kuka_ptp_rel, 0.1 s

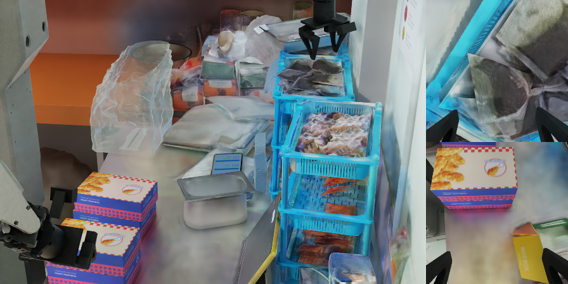R joints 10 -87 41 93 -33 23 41, 325 -457 201, 11 68 -72, 99 -16 0, 90. L joints 72 22 -70 -37 -15 47 76, 826 256 375, 8 5 -100, -82 -57 -9, 74. Camera 685 -1462 938, -8 89 -44, 100 9 0

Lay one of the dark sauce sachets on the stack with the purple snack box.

L: PTP_REL {A1 -0.30, A2 -0.14, A3 0.23, A4 0.16, A5 0.13, A6 -0.05, A7 -0.49}
L: GRIP(82.3)
